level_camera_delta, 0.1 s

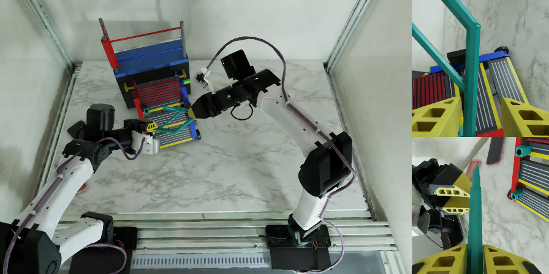R -34 673 470, -85 53 -8, 35 66 67, 11. L -156 742 442, 69 53 49, -5 71 -70, 32. Camera 946, 0 87 50, 100 -1 0

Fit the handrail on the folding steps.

R503500494498498500489 L485490491501500501501
